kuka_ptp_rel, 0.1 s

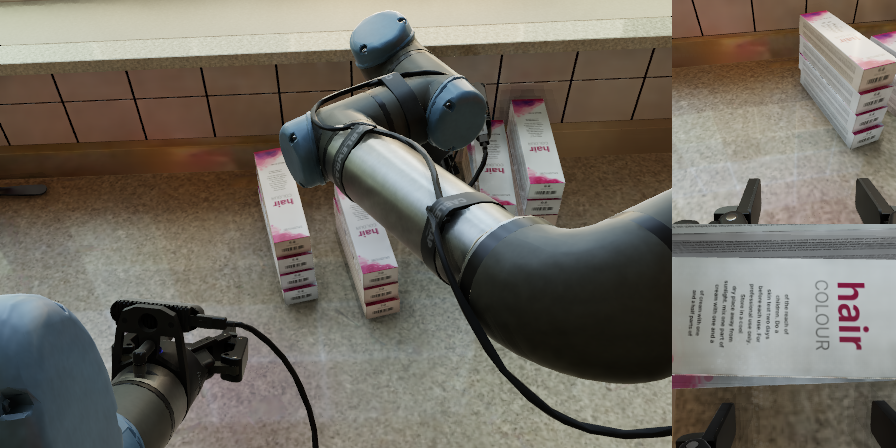R joints -63 -144 -56 -79 71 118, 787 -156 20, 0 -37 -93, -100 1 0, 88. L joints -84 -113 -146 42 79 9, 526 173 104, 82 -13 -56, -16 -99 0, 65. Camera 5 -3 897, 65 2 -76, -2 -100 -4

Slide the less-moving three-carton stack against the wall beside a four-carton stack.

R: PTP_REL {A1 -0.15, A2 0.05, A3 -0.08, A4 0.11, A5 -0.03, A6 -0.16}
L: GRIP(65.6)
